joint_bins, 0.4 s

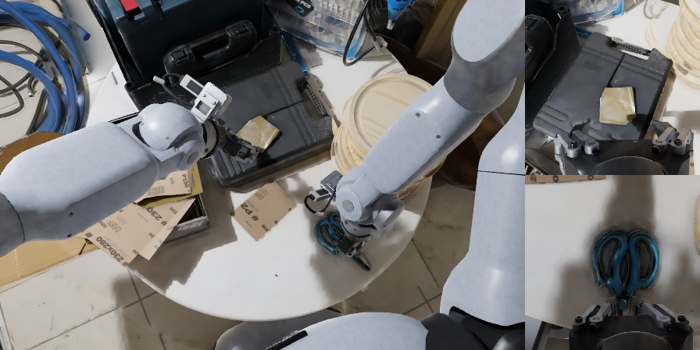R joints -125 -62 40 127 149 -11 21, 198 -243 14, -17 -4 -99, 26 -96 0, 22. L joints 131 75 -81 -95 -111 27 -4, 493 -116 155, 21 -45 -87, -91 -41 -1, 89. Camera 129 13 1021, 29 -15 -94, -44 -90 0

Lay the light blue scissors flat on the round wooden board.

137 129 127 132 130 124 128 1 128 128 128 128 128 128 128 255
